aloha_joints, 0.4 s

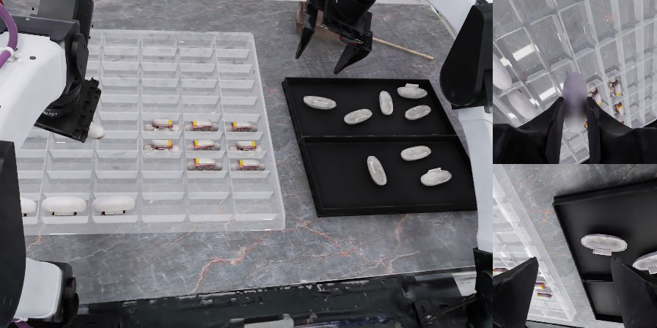R joints 16 140 136 -72 -6 31, 473 -132 98, 21 19 -96, -23 -95 -23, 76. L joints -7 66 49 -47 -13 -80, 268 273 125, 45 16 -88, 88 -28 39, 22. Camera -266 190 713, 61 -20 -77, -12 -98 16
[-0.128, 1.159, 0.860, -0.821, -0.225, -1.398, 0.26, 0.273, 2.438, 2.370, -1.249, -0.112, 0.545, 0.87]

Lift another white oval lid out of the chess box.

[-0.058, 1.365, 0.994, -1.067, -0.476, -1.512, 0.00, 0.302, 2.613, 2.591, -1.485, 0.004, 0.509, 0.87]
